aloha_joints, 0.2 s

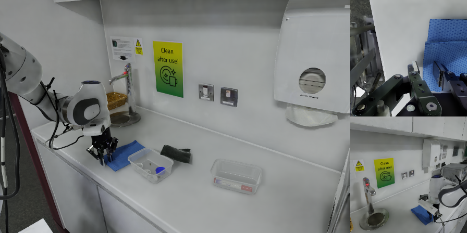R joints -17 -5 43 -142 7 138 112, 419 203 19, -1 0 -100, 100 -2 -1, 28. Camera 58 -565 587, 64 64 -43, 69 -72 -3
[-0.296, -0.092, 0.751, -2.471, 0.121, 2.411, 1.955, 0.32]

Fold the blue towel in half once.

[-0.300, -0.084, 0.751, -2.489, 0.115, 2.438, 1.954, 0.00]
